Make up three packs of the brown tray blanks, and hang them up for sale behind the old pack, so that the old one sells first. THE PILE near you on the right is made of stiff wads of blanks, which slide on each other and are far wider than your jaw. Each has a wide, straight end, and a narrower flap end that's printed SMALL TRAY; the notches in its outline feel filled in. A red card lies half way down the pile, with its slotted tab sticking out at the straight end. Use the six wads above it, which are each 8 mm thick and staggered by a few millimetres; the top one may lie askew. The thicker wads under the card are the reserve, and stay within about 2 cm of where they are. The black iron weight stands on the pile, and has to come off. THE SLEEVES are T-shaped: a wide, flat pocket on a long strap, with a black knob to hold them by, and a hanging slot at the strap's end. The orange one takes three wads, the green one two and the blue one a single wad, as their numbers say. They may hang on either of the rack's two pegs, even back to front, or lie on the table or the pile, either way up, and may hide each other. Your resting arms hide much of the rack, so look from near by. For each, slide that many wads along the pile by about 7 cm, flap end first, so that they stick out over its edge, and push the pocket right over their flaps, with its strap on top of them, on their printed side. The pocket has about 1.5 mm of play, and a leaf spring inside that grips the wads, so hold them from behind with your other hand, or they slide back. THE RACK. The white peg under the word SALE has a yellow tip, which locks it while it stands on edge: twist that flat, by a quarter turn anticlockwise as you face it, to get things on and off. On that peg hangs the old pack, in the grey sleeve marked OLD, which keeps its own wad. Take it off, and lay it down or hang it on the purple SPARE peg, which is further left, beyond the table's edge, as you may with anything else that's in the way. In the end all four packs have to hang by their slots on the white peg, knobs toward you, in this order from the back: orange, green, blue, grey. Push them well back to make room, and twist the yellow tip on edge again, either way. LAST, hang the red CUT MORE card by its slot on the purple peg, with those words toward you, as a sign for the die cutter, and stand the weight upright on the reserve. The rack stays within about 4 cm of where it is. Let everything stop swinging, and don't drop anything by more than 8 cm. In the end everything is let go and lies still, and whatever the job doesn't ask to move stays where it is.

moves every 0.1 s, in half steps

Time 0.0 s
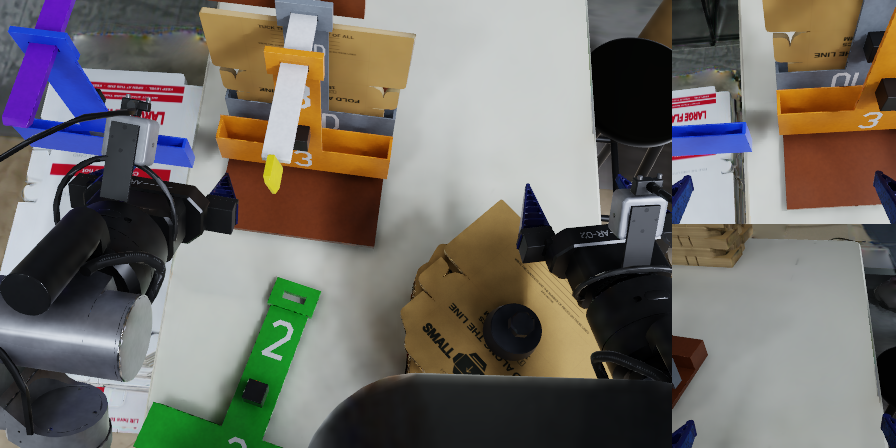C569 R563673330488531594599501512104e583660201 L453671332513559579599501484104e439666227

R503496491485498505460 L489480482488506492460
R507494483469498507460 L477462461477512484460
R508478486472498505470 L474432476484508491460e417464571
R504480487476498504489 L486426492489504496470e418454577
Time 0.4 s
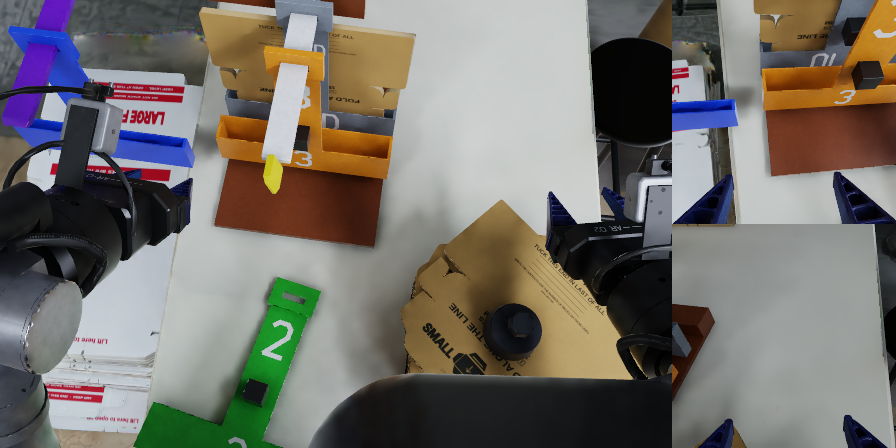C569 R564673327485549586599509513061e590659209 L451663326523568570597489478052e428661237

R504484487478498504500 L495430495490506500482
R502484486478498504500 L519442505493500505494
R499486484476498502500 L545450513493494509500e416412576
R499484484478500502500 L558460508494498513500e419392581
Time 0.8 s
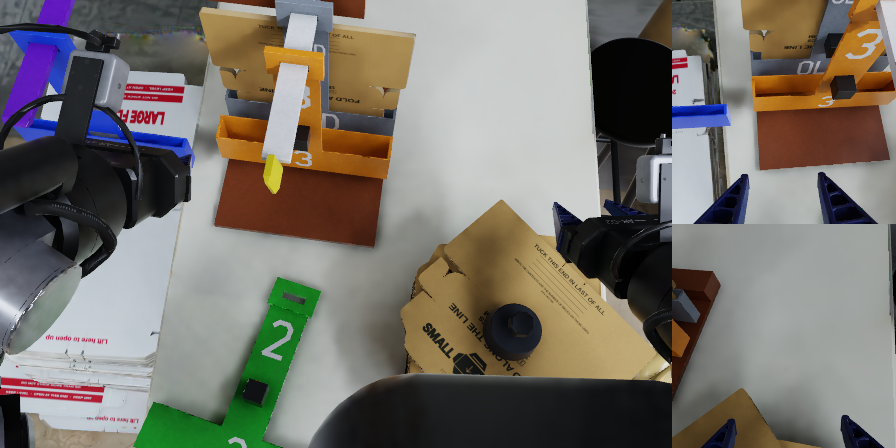C569 R564671322482563575598514512060e595657220 L456652327520573565598490481041e415646254

R497486480478500500500 L559470498493496516500
R492488475476500500500 L564482485491492516500
R492488477478502500500 L562486481491492518500e489360589
R491490473477504498500e534464557 L562492485496498513500e516398570
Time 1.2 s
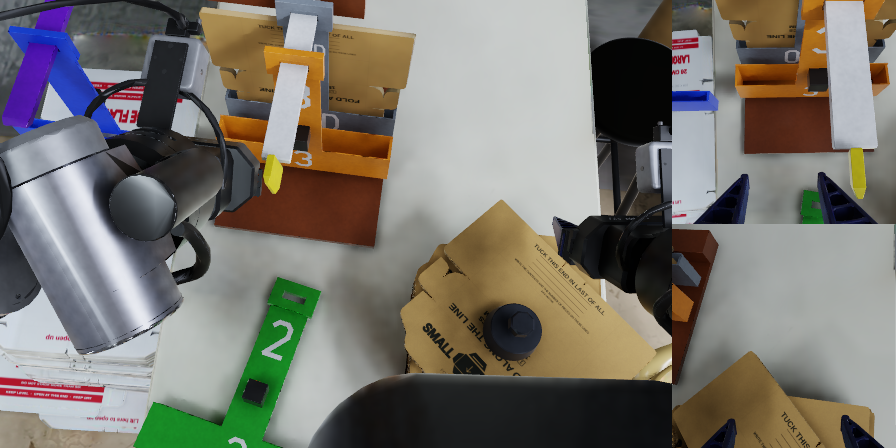C569 R562670317483576563598517507060e598653232 L470648324509579561599498487041e409623270

R486496468475504496500e540456556 L566496493
R486498466477502496500 L568502492
R478504455475506494500 L540518497e520474523
R472508444470512493500e559408569 L517534503e496484503
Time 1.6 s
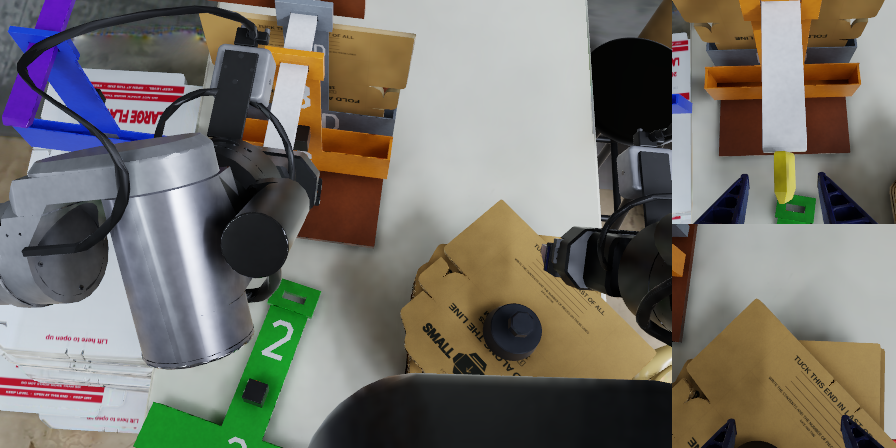C569 R558671307487587547599515498060e605644243 L480650323509578561599499486041e415616278

R483504462481504493500e547422549 L500528502
R484508466484504491500 L500526502
R474514454480512491500 L499528504e487484496
R472512456482510491500e500438559 L498532500e485474496
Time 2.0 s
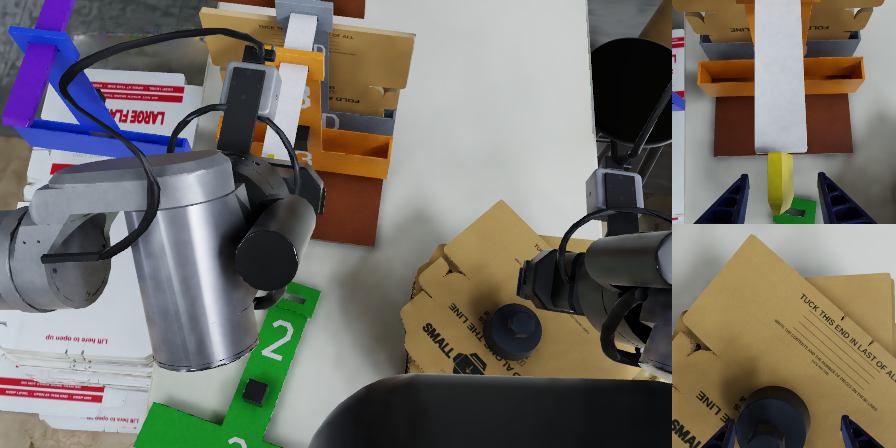C569 R553673298495594534599509489060e610631254 L481656324509579561599499486041e413614277

R480510467486506490500e496448549 L496514503
R484508476490506492500 L498504500
R484506480493506495500
R485506482493504497500 Le494466503
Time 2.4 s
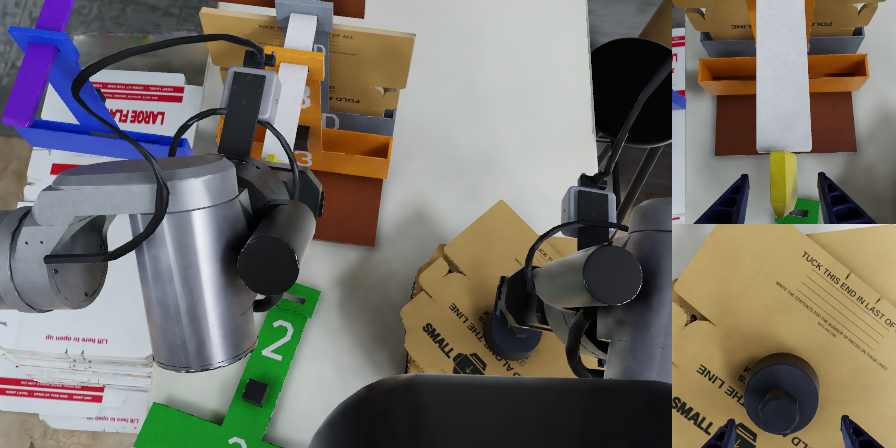C569 R550675293501596527599504483060e608625262 L481657323509579561599500486041e412612277

R489506486493504497500e496472521 Le492458503
R492504489e498470521
R497502492497502496500
R494502491
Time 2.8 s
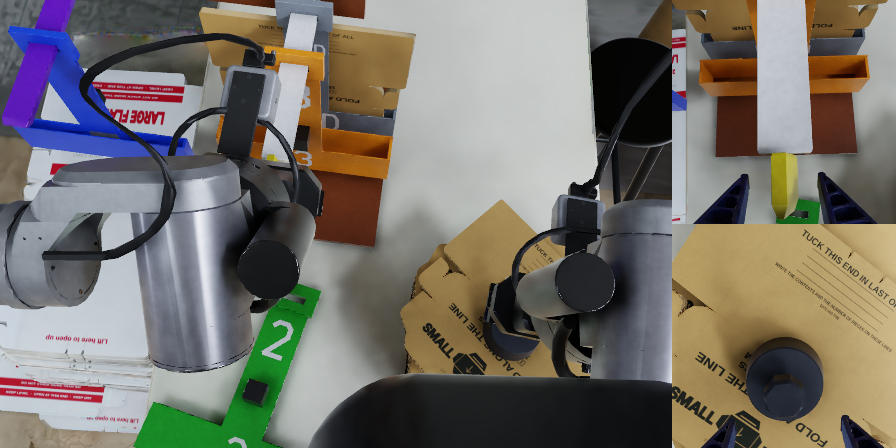C569 R548676290503597524598502481060e607621266 L480657324508578561599500486041e412608277

R492502491496502499500e495474517 Le496466503
R492502491495504497500e498464521 Le496464503
hold
hold
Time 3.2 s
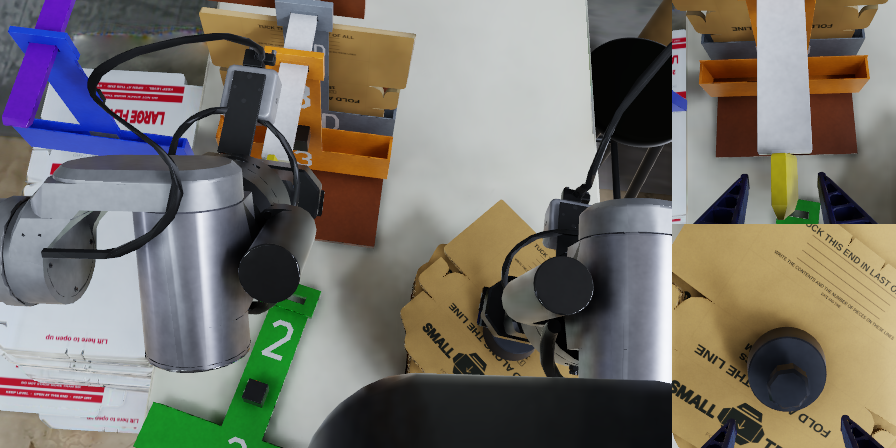C569 R547676289505598522598500479060e606617268 L480657324508578562599500486041e411605277

Re504488501
Re504488501
hold
hold
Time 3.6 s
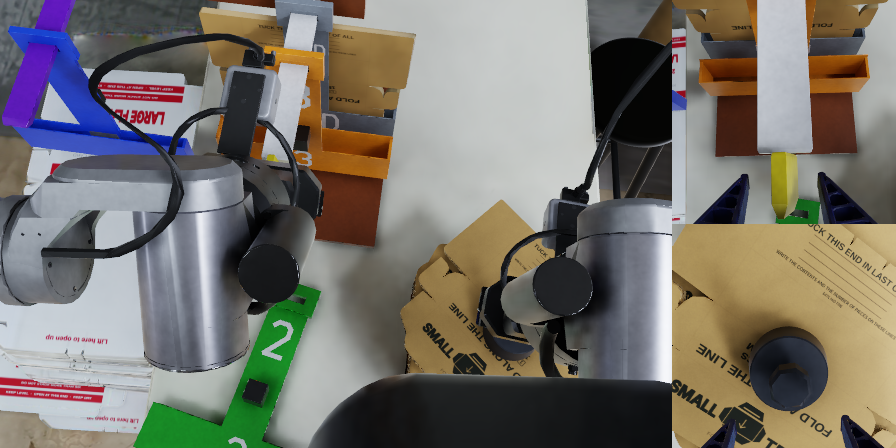C569 R547676289505598522598500479060e606616269 L480657324508579561599500486041e411604277

hold
hold
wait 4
R501516504 L502500500499500494500
R503530508 L502500500499500492500
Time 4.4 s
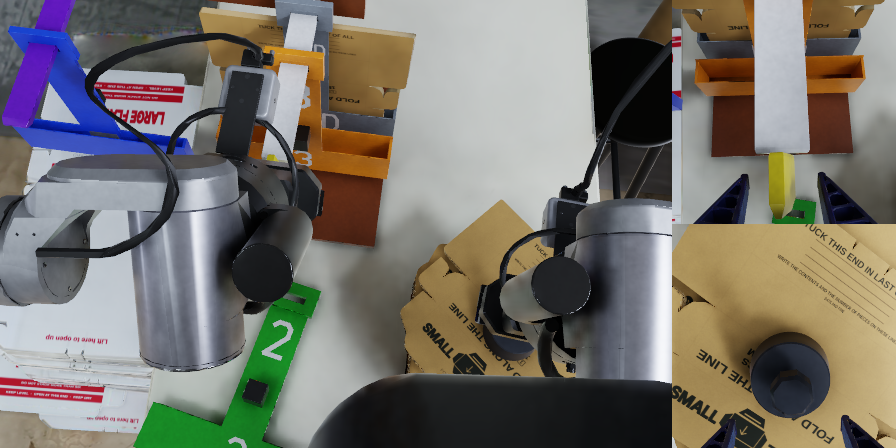C569 R547678290505597522598500479060e606616268 L481657324510578561599498486041e410604277

R505532503e510486496 L498500500499498492500
R504526501e510474500 L500500500499498492500
R505518505
R503516504 L500500500499500496500
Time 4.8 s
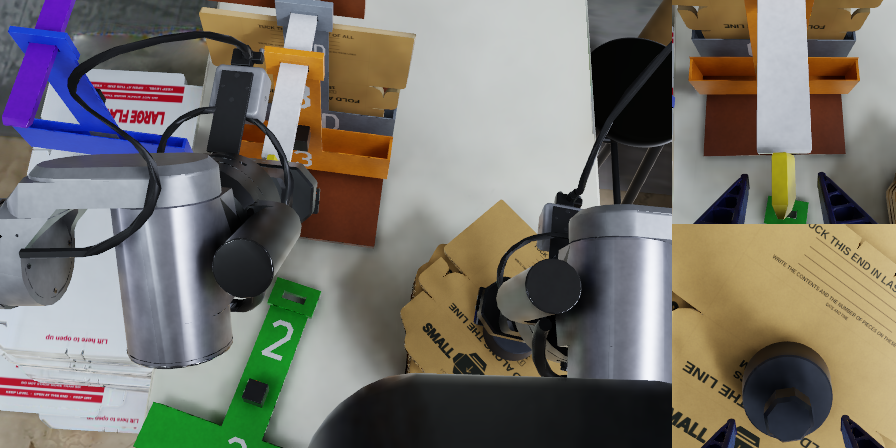C569 R548683291505597522598500479060e607613268 L481657324513578561599493487041e408604275

R500514502
R500514500e502484502 L500502500499500496500
R500514500e503480504
R505510503 L500500500499500496500
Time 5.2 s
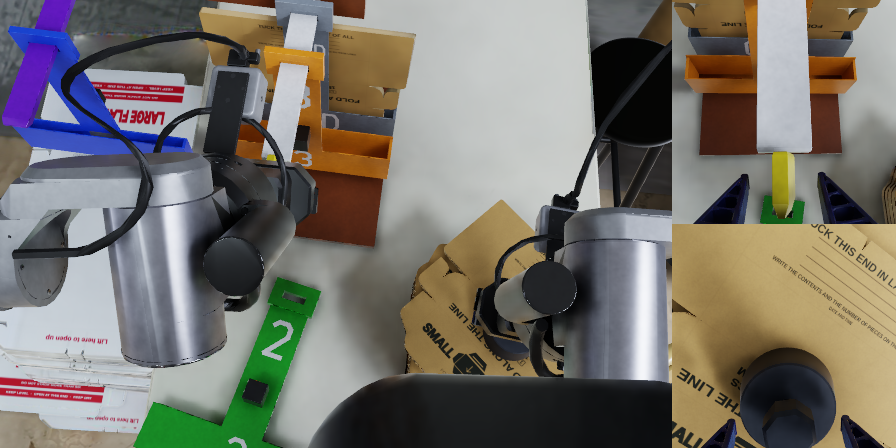C569 R548685291505598522598500479060e607612268 L481657324514578560599492487041e407605274

R500508502
L500500500498500486500
L502500500496500476500
Re502488502 L498500500498500486500
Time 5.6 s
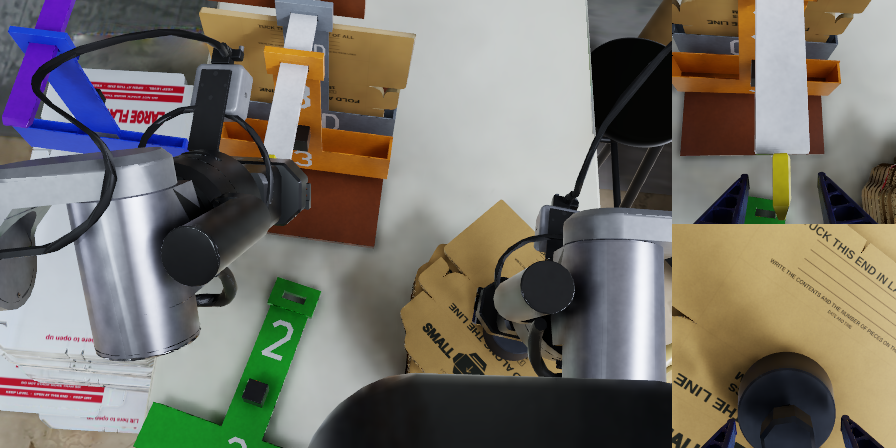C569 R548686291505598522598500479060e607612268 L481657324522578559598482487041e403605270

Re502488502
hold
hold
hold
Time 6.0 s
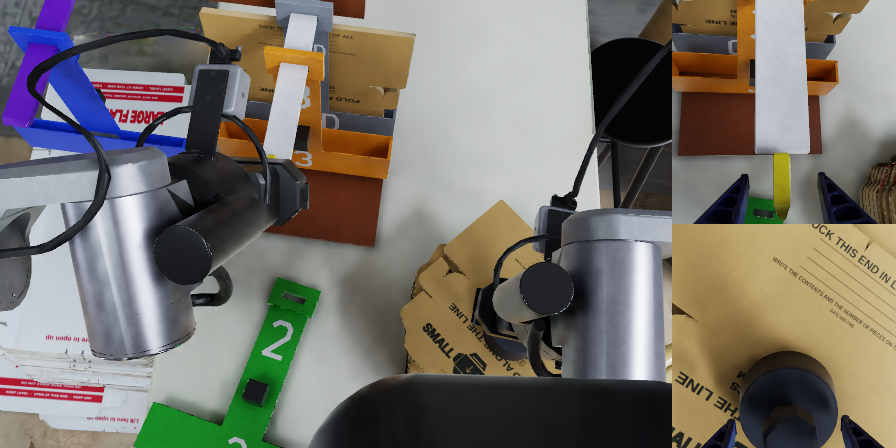C569 R548686291505597522598500479060e607611269 L481657324523577559597481487041e402605270

hold
hold
hold
hold
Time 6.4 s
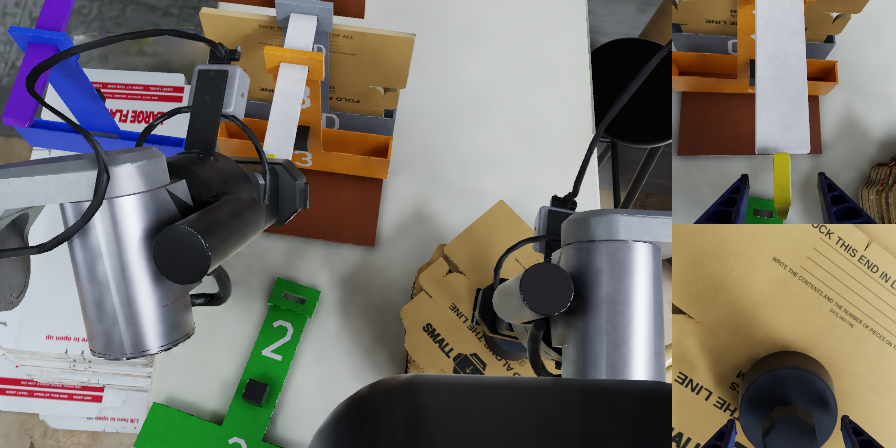C569 R548686291505597522598500479060e607610269 L481657324523577559597481487041e402605270

hold
R500500500500500500460 L500500500500500500460
R500500500500500500460 L500500500500500500460
R500500500500500500460 L500500500500500500474
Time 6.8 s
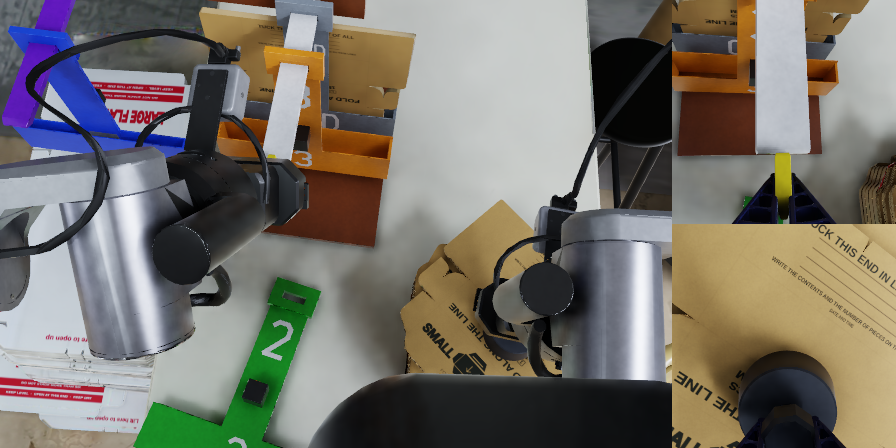C569 R548686291505598522598500479027e607610269 L481657324523577559597481487008e402605269

R500500500500500500473 L500500500500500500492
R500500500500500500473 L500500500500500500492
R500500500500500500473 L500500500500500500492
R502482502 L500500500499500484492
R503464506 L502500500496500468492
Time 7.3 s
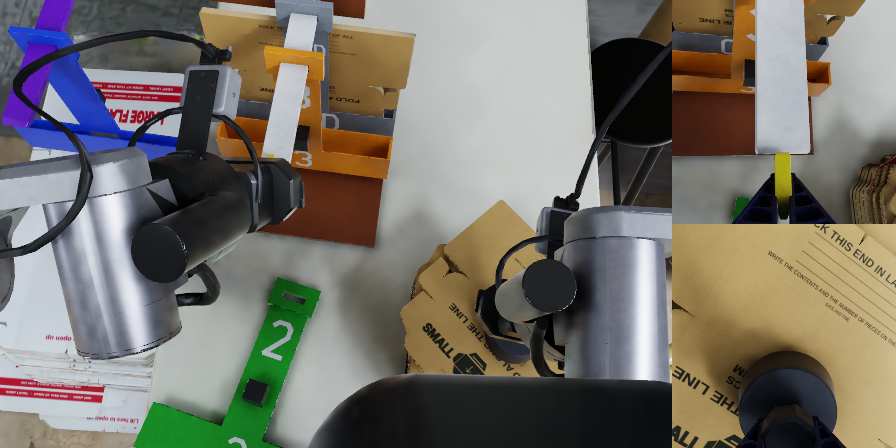C569 R548685291505598520598499479027e608609269 L481657324529576558595473487008e399604266

R515466538 L502500500496498468492
R525478561504502501490 L502500500497498472492
R534486569504506499490 L502500500498500474492
R518490544 L500500500500500486492
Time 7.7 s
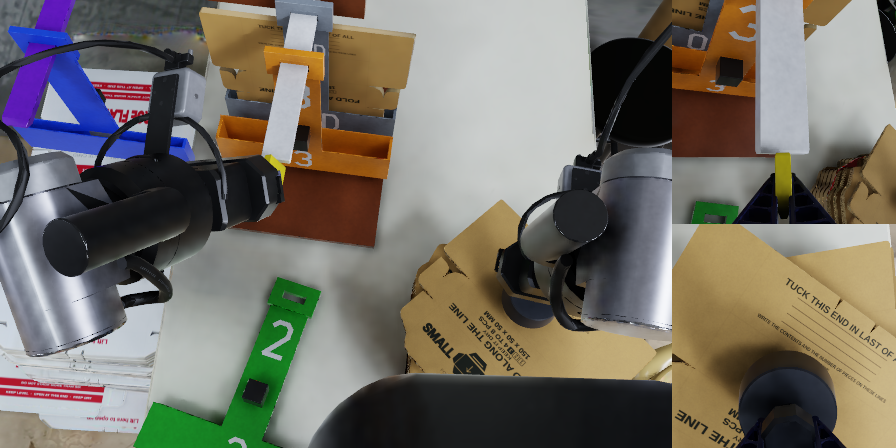C569 R553681301506598521598499478027e610605268 L481657324543570557589455488008e392604256

R518492544 L500500500500498486492
R524492557500502502490 L502500500498498478492
R535488571502506500490 L502500500498500476492
R520490545 L502500500498500486492
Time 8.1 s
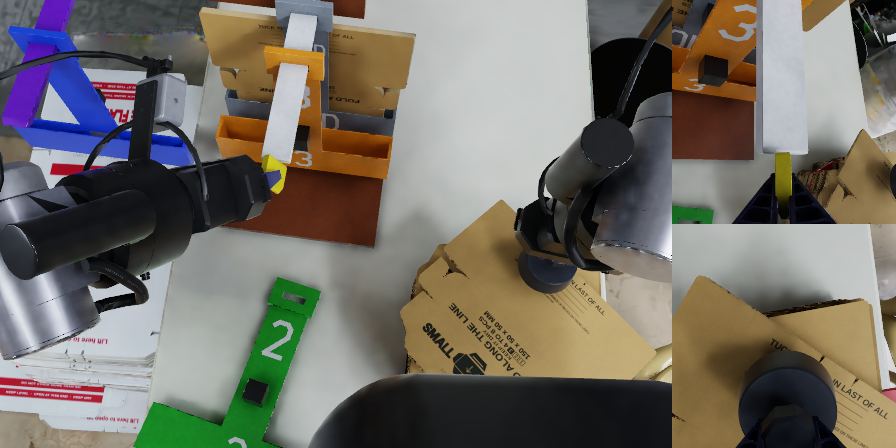C569 R559680311506598521597499476027e610604268 L481657324552564557582444489008e389603251

R518494546502504502490 L502500500497498484492
R522498557 L502500500498498478492
R531496572504504499490 L502500500498498474492
R514494544 L502500500497500484492
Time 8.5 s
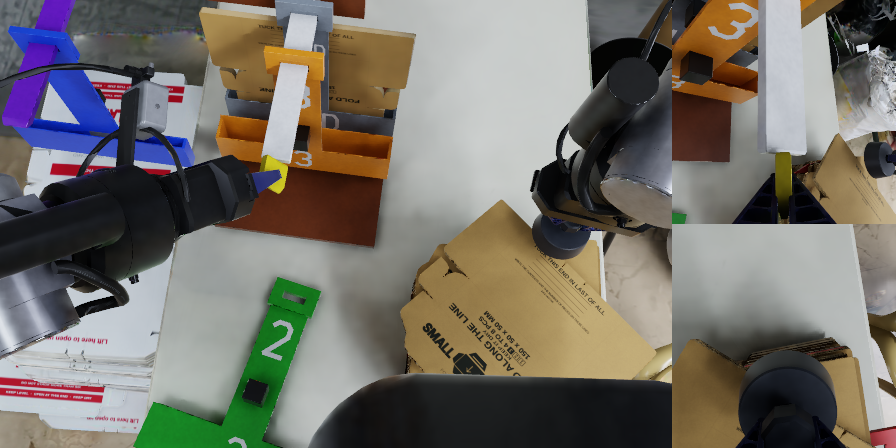C569 R564680321507597522597499474027e608604269 L482657324559557557574433490008e387603247

R512504545502504500490 L502500500497500484492
R514516556 L502500500498498478492e493514481
R522520569502506500490 L502500500498498474492e494516479
R513510542 L502500500499498484492
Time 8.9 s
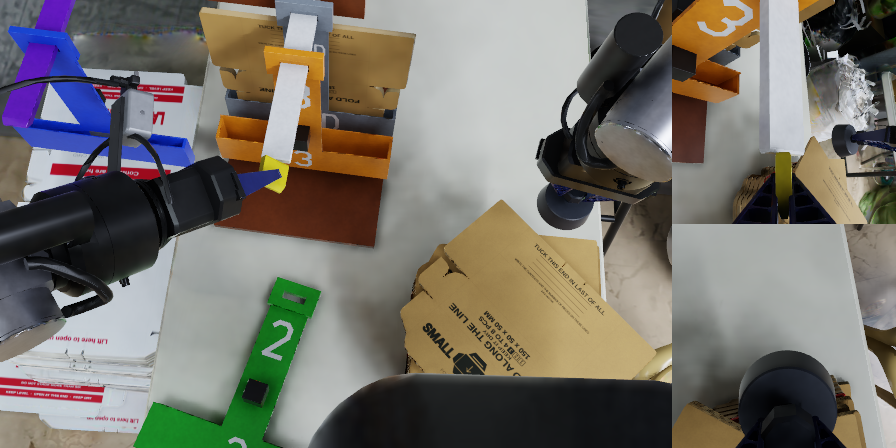C569 R567684331507597521596499472027e604607272 L482657324567549557564423491008e386604244

R502524534 L502500500500498486492
R493542542500502502490 L502498500498498478492
R496552547500506500490 L502498500498498474492
R501530528 L502500500498498486493
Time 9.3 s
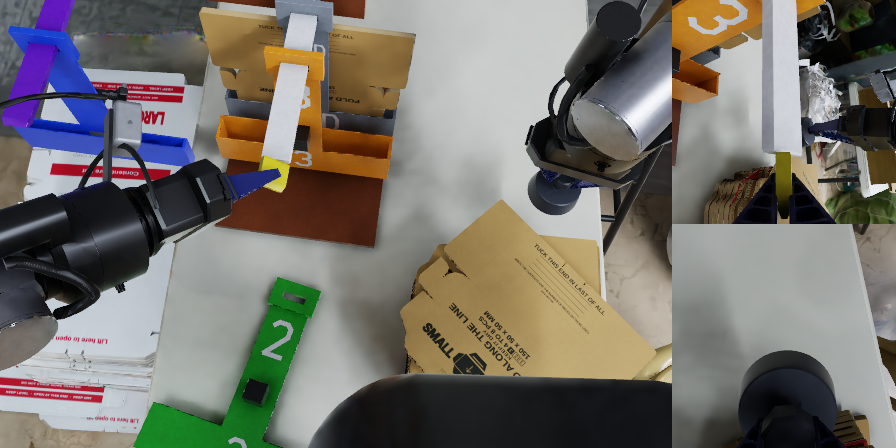C569 R567692339508597521595499469027e598611276 L482657324572540557552415493008e385602243

R492534522 L502500500498498486492
R482548527500502502490 L504498499498498478492
R479560528 L504498499498500476492
R493538516 L504498499500502486492
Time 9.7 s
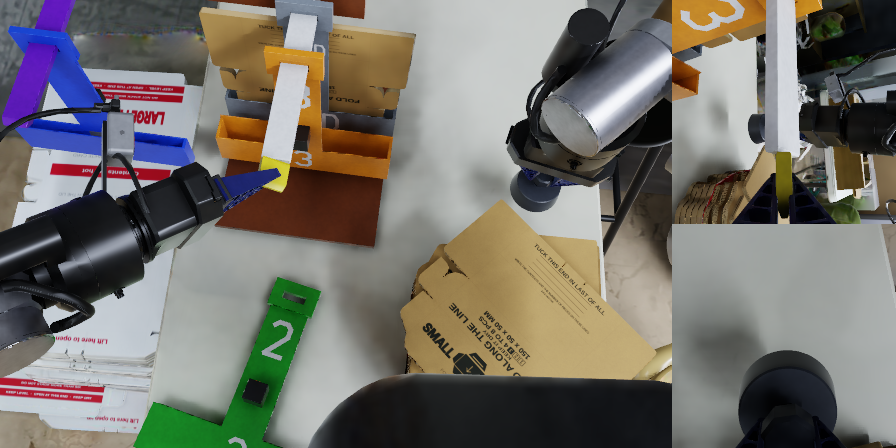C569 R564702343507598521595500468027e591616279 L482656324576530558541409495008e386599246

R492532512500504500490e474528502 L504498499500500488492
R486536515 L504498499499498484492
R482538511 L504498499499498484492
R490530512500502500490 L504498499498498486492
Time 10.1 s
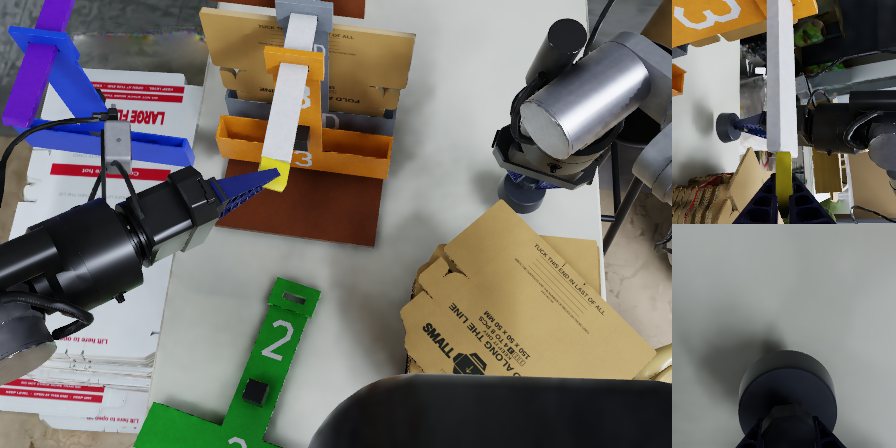C569 R561708346507598521594500467027e586621279 L482656324577524559533406496008e386601247

R493524509 L504498499498500488492
R492518510 L504498499498500490492
R493508507
R497504505 L504498499500500490492
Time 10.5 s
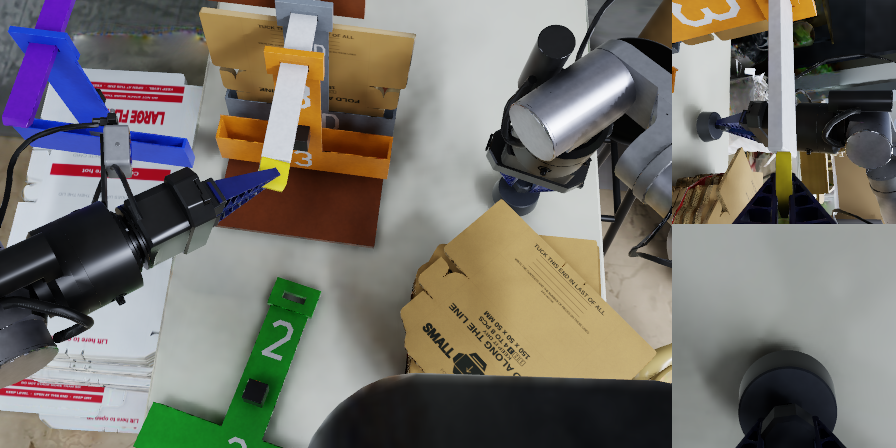C569 R561713347508598520594499465027e581623280 L482656324578519559526404497008e387602247

R497506505 L504498499500498486492
R497510505 L504498499498498486492
R496512503 L504498499498498486492
R498512500 L504498499500498486492
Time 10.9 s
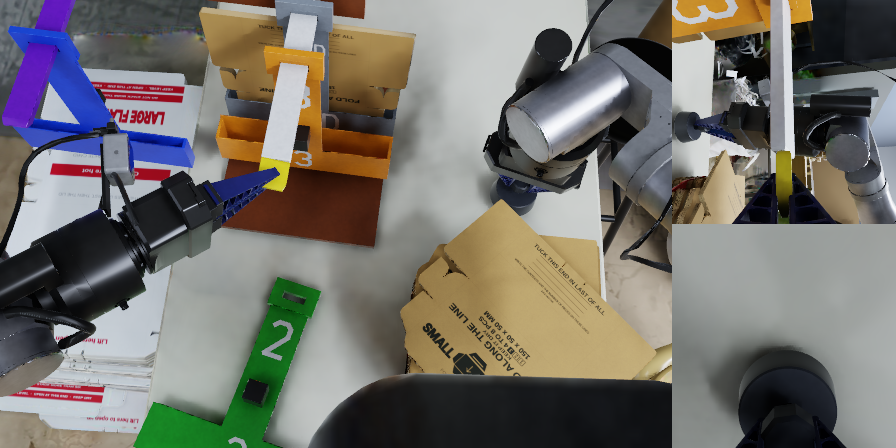C569 R560715347508598521594500466027e580624280 L482656324579513560518402498008e387606247

R498510500 L504498499498500488492
R498504500 L504496499496498478492
L504496499496496466492
L504496499498496476492
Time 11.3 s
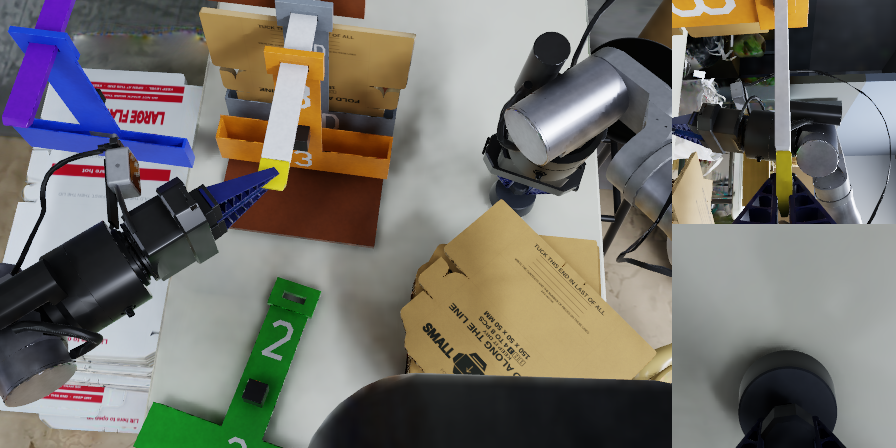C569 R560716347508598520594500465027e580624280 L482656324578502562502400500008e388611248

L504498499501500492492
L504498499
L504498499
L504498499
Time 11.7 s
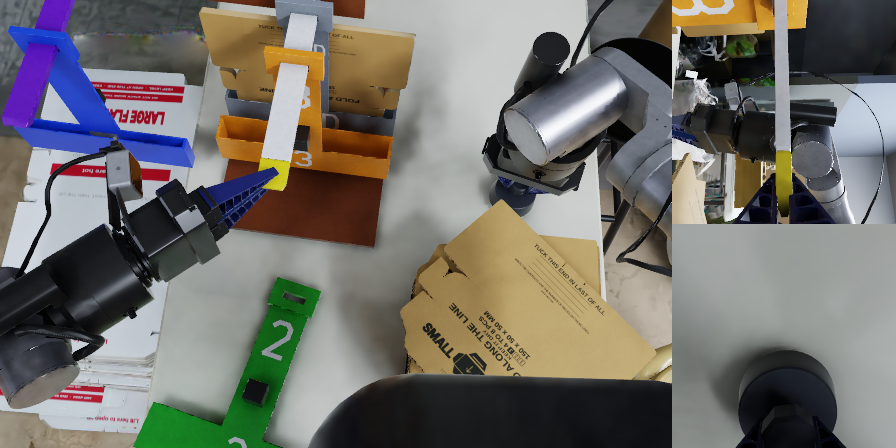C569 R560716347508598521594499466027e580624280 L482656324578500562500400500008e389612248

L504498499
L504498499
L504498499
R500500500500502500533 L504498499500500500540
R500500500500502500533 L504498499500500500540
R500502500500500500527 L502500500500500500540
R500502498500500500508 L498502500500500502540
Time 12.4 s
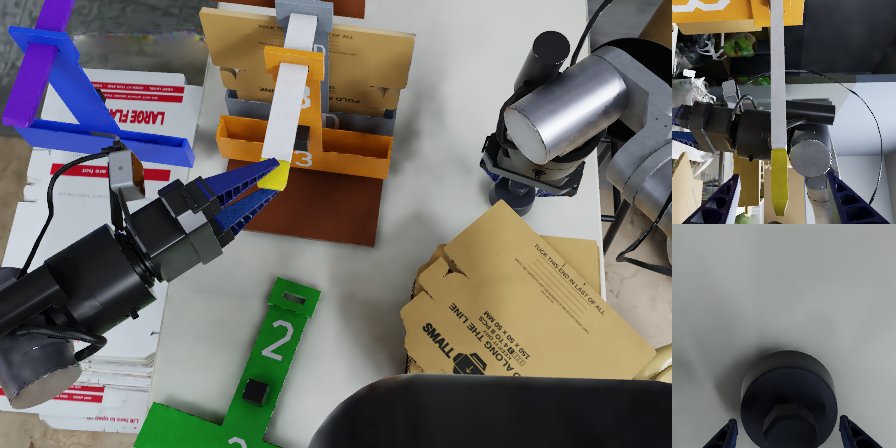C569 R560716347508597521594500466059e580624280 L483655324579499562499400500058e389612248

L498502500500500502534
L498502500500500500520
R504502499 L498500500500500500506
R504502499
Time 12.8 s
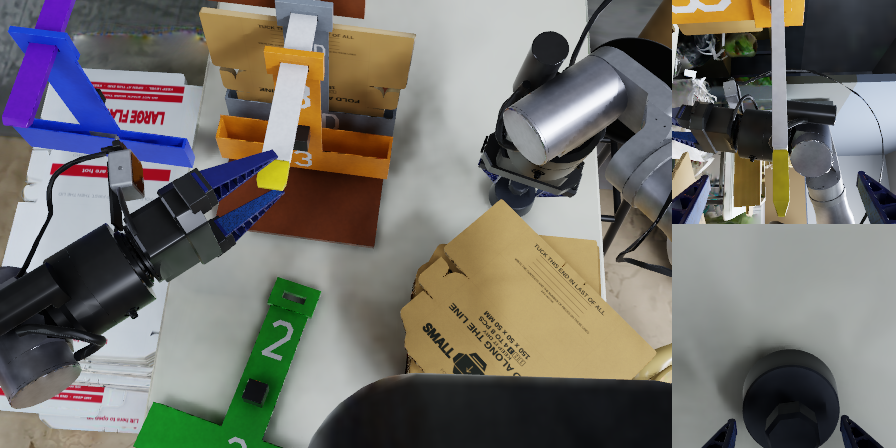C569 R560716347508597521594500466059e580624280 L482656324579499562500400500084e389612248

hold
hold
R504474513 L495500472
R511448529 L489502447500498502500
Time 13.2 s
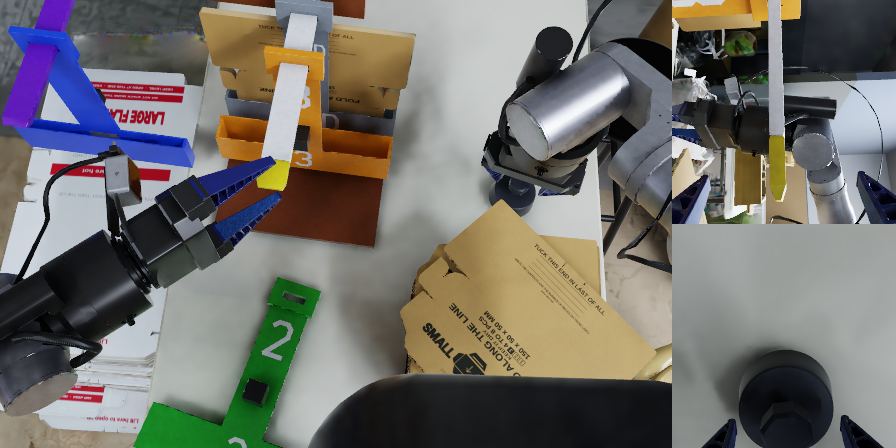C569 R560715347508598520594499466059e580624280 L482655322579499562500400499084e388612247

R509448531 L490504453
R509450527 L478510488506494511500
R509442531 L458518513516490522500
R507448529 L464518514511490518500
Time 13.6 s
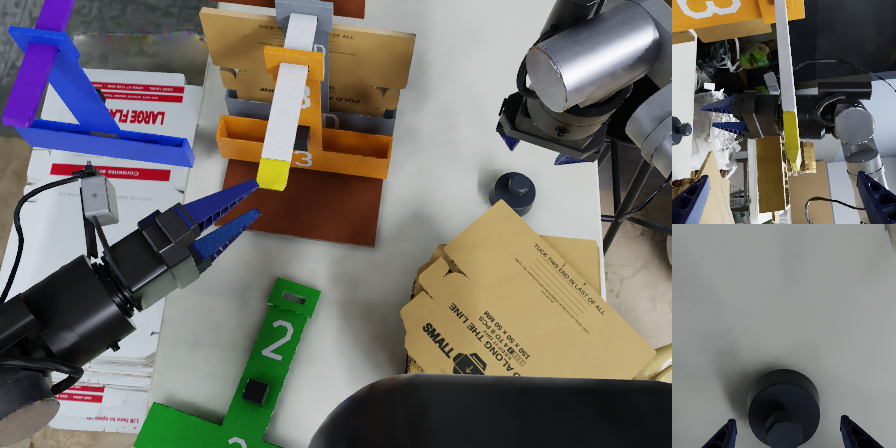C569 R563702354508597521594500465059e578617283 L476658318575503566510401493084e386609242

R498478513 L459522521512488520500
R496496501 L450524527517486526500
R494498501 L441530535519484529500
R496498501 L443532534520484531500
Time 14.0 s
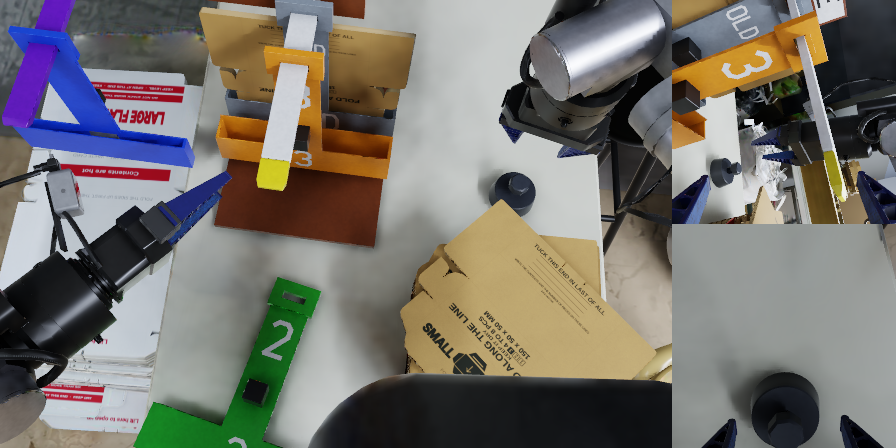C569 R564701355508597521594500465059e577616284 L466663324567508574530406482084e385609240

R496498501 L445532532517484529500
R496498501 L447530532517486529500
R496498501 L447530532519486529500
L447530532519484529500
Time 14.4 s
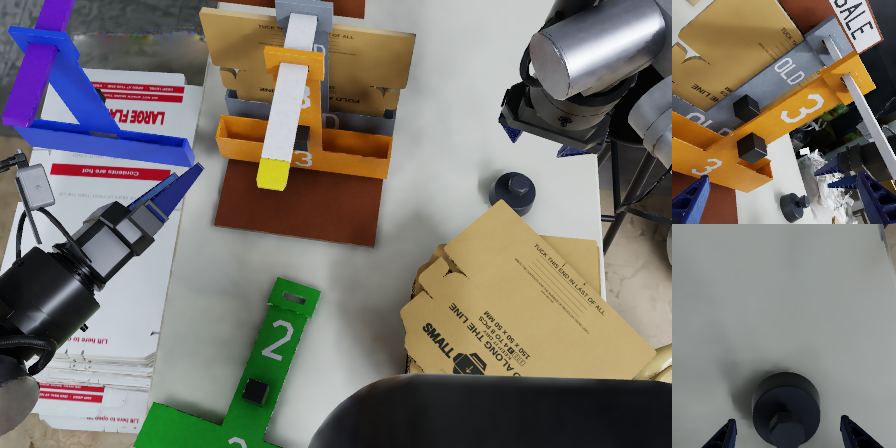C569 R563701355508597521594500465059e577616284 L455669331556510582553419474084e385611239

L447532532519482527500
L449530533519484527500
L449530531517484529500
L447528532519484529500e510542486
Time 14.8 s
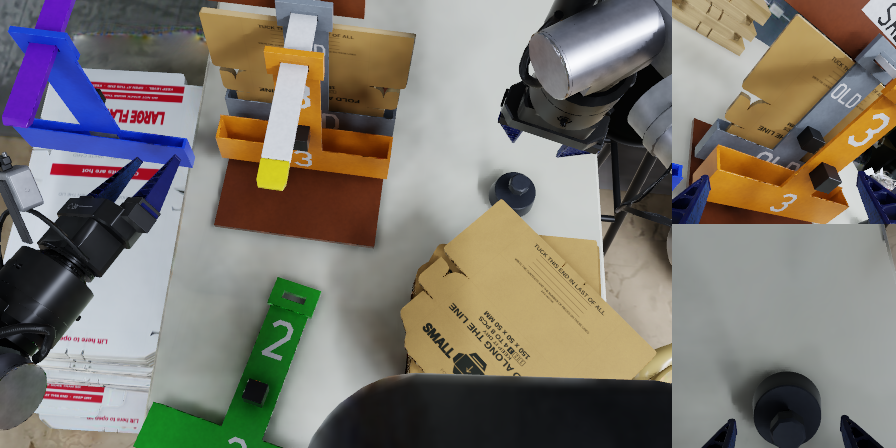C569 R563701355508597521594500465059e577616284 L444674338544509589572437470084e387618238

L447530532519484529500e514548485
L445532532519482529500
L447530532519484527500
L447530532519484529500
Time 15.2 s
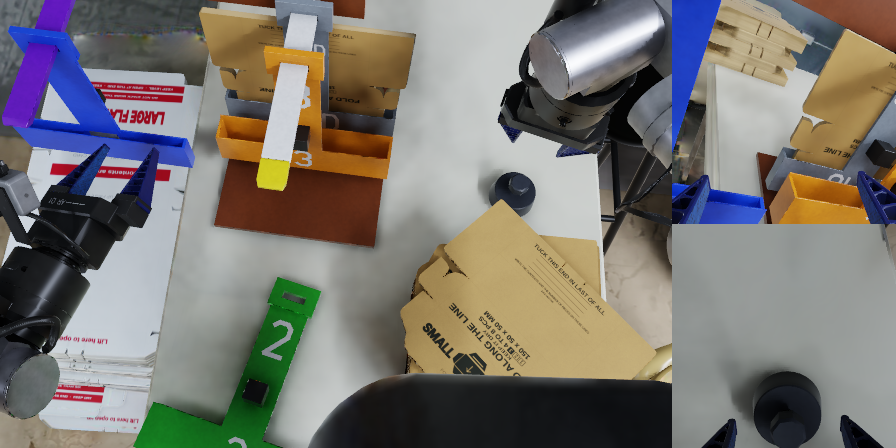C569 R563701355508597521594500465059e577616284 L435680343534505594585455471084e389626236

L445528532520482531500
L447526534519482529500
L469516520511490516500
L473514517511492514500
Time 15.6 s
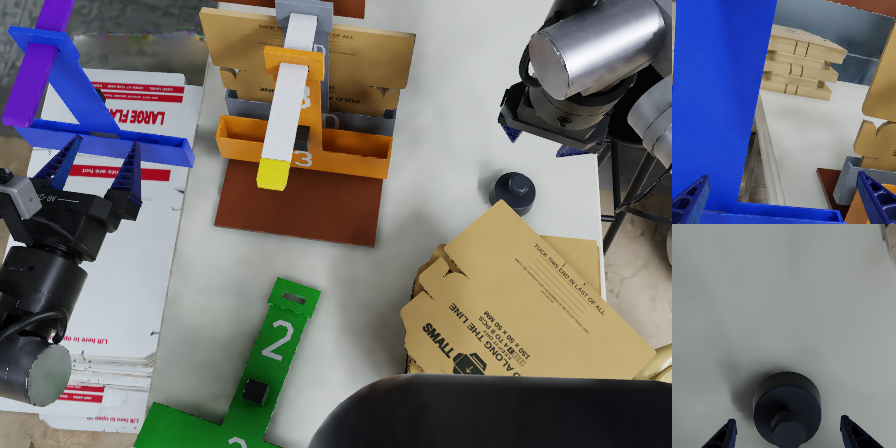C569 R563701355508597521594500465059e577616284 L425685349523498597595477477084e395635238

L469514520513490518500
L469520520511490518500
L482510511506494511500
L485508509506496509500
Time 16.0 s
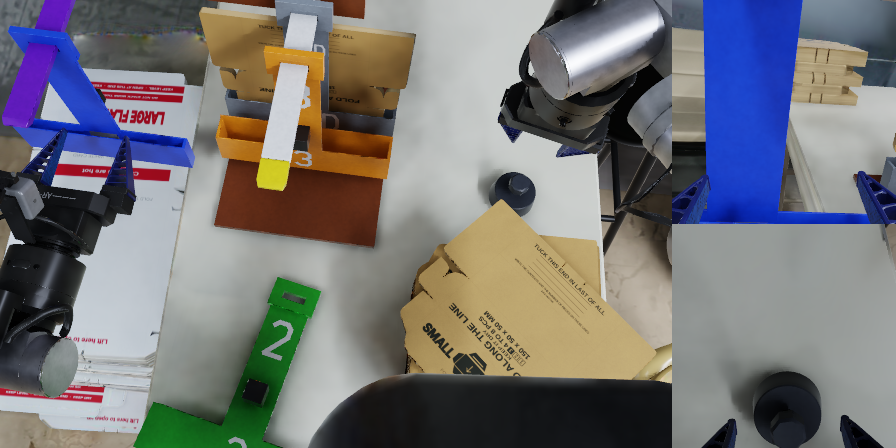C569 R563701355508597521594500465059e577616284 L421687352519494598597487481084e399639240

L483510509506496509500
L483512509506494509500
L487508508505496507500
L491506508503496508500
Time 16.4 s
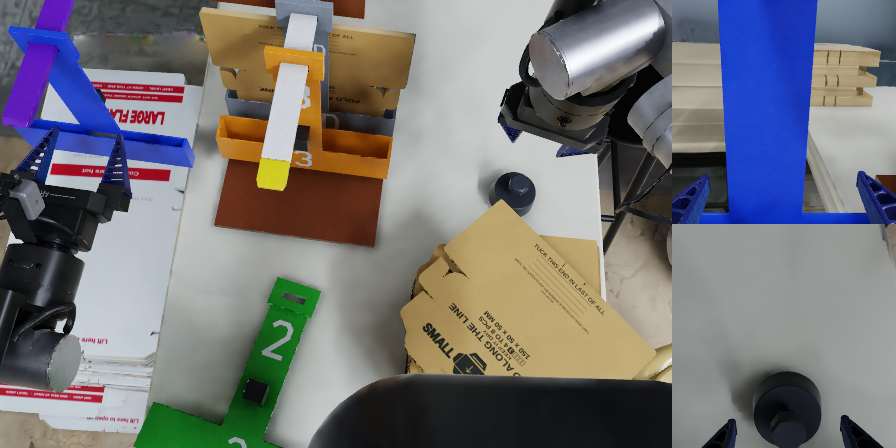C569 R563701355508597521594500465059e577616284 L417689354516491598599495484084e402643242

L491506506503496508500
L491506506505496505500
L489506506505498505500
L494506503
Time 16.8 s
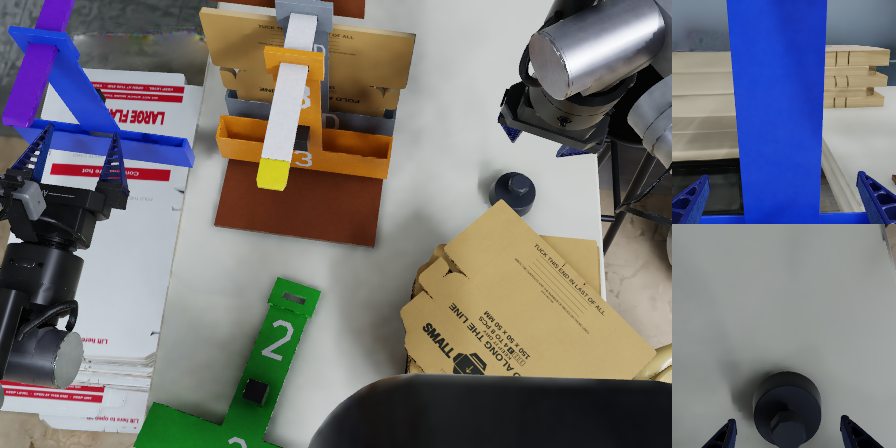C569 R563701355508597521594500465059e577616284 L415690355514489598599499486084e405644244

hold
hold
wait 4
L502498514
L502496526
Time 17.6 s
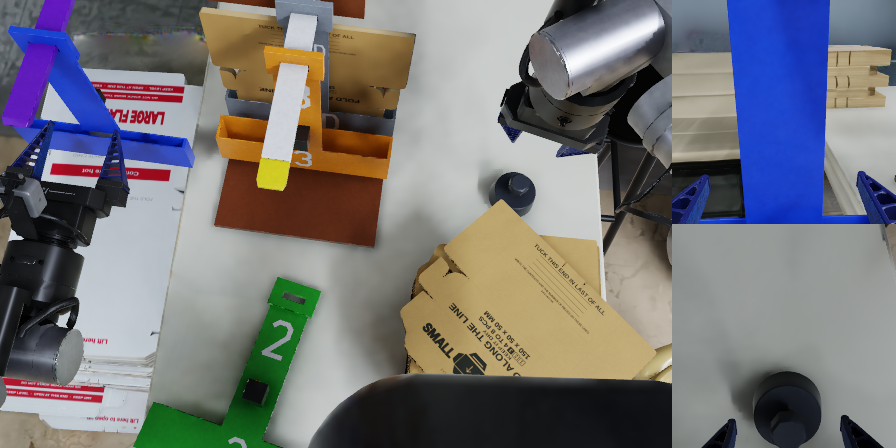C569 R563701355508597521594500465059e577616284 L416690357514488598599499485084e406645245

L503498528
L502500522
L501500518
L500500514
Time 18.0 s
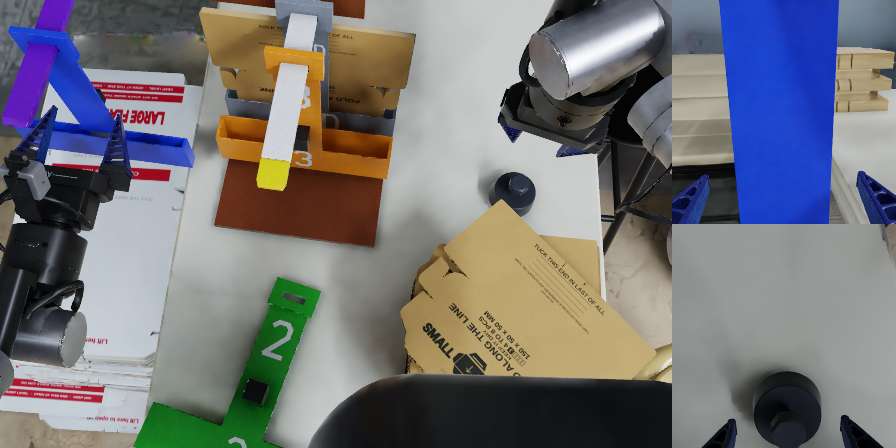C569 R563701355508597521594500465059e577616284 L416689361514488598599499485084e408645248

L502502512
L502502512
L502500512
L500500510
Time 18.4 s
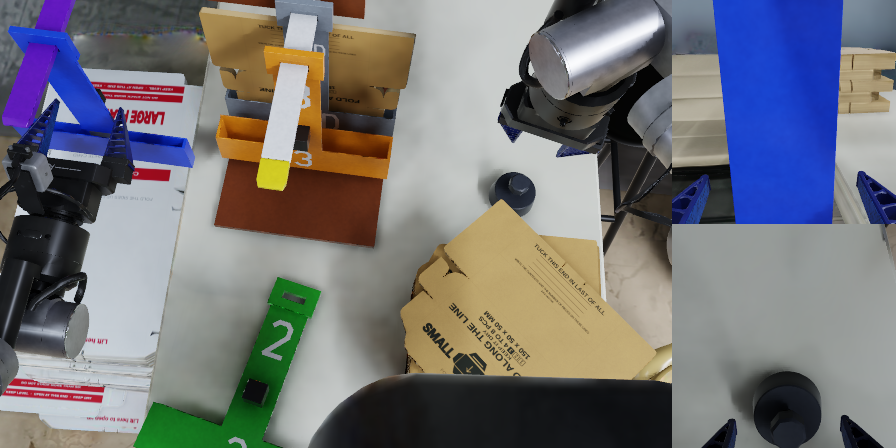C569 R563701355508597521594500465059e577616284 L416689364514488598599499485084e410645250

L501502506
hold
hold
hold
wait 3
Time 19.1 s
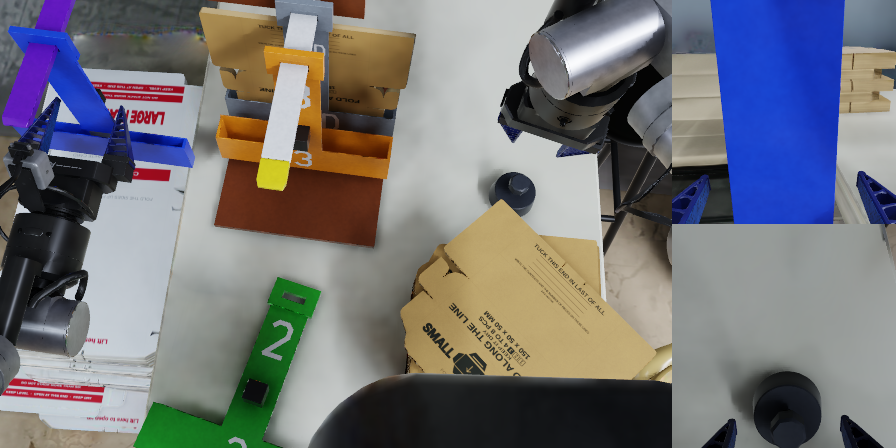C569 R563701355508597521594500465059e577616284 L417689364514488598599500485084e410646251

L500500500500498500460
L500500500500498500460
L500500500500500500464
L498502498500500500482
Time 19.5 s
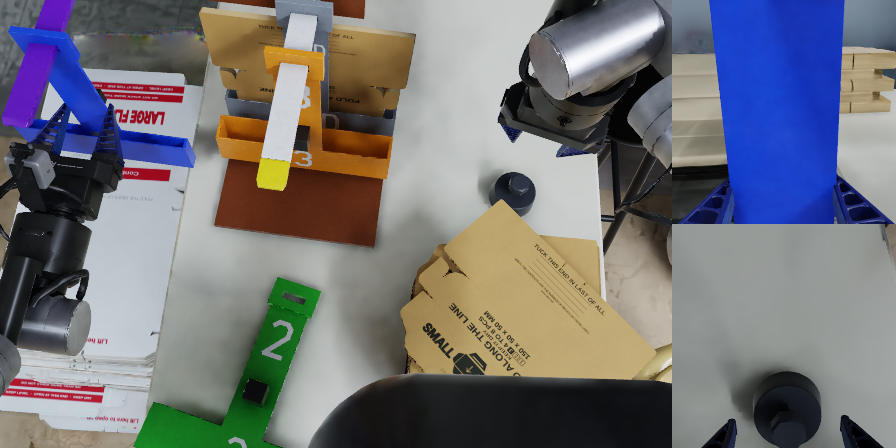C569 R563701355508597521594500465059e577616284 L417689364514488598599500486054e410645250

L498502498500500500482
L500502500498500500482
L497500470
L489498439
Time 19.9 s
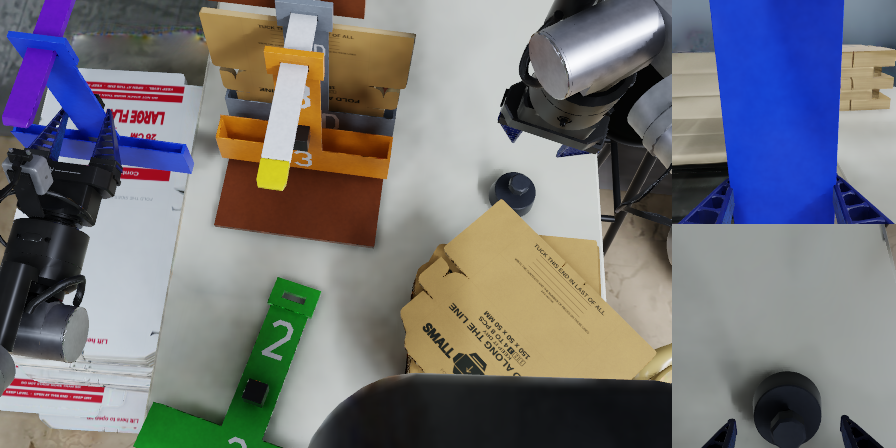C569 R563701355508597521594500465059e577616284 L416689360514489598599500486054e407645247

L490496433
L493496434
L492496430
L489498435
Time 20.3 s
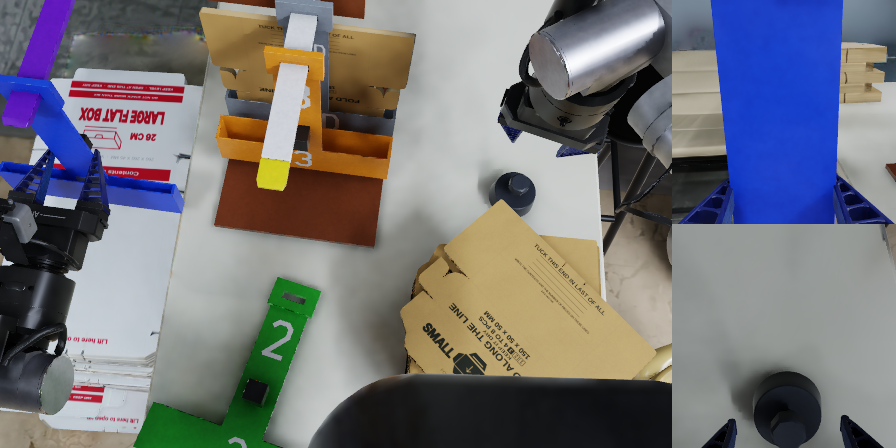C569 R563701355508597521594500465059e577616284 L414689346514489598599500486054e400642237

L489498435
L488496431
L491496435e485492448
L514496441492512501490e474472456
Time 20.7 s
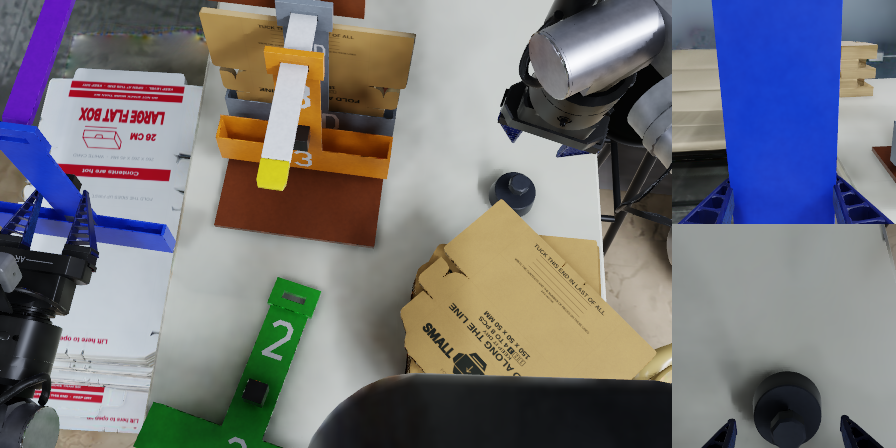C569 R563701355508597521594500465059e577616284 L413690333516491598599500484054e395638228

L533496446484522501490
L528494465488518500490
L534498464484520501490
L543500454478528504490
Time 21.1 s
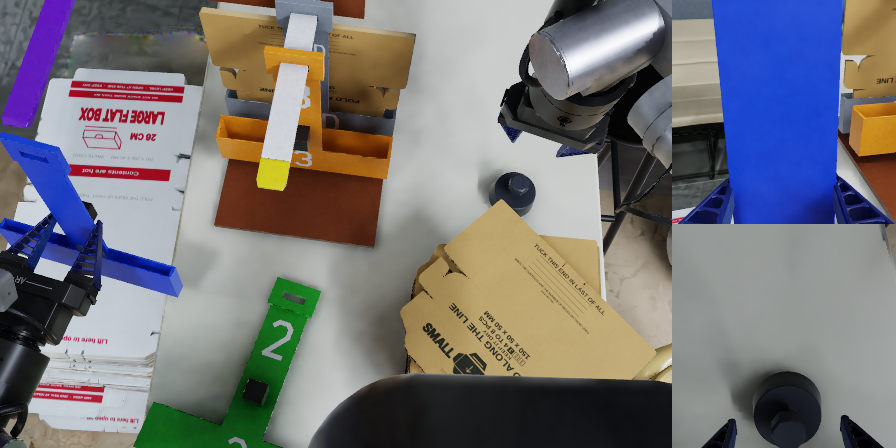C569 R563701355508597521594500465059e577616284 L420690324531503595595498469054e389628225

L545502456477532506490
L546504462478530504490
L546504474479530506490
L545508480479532508490
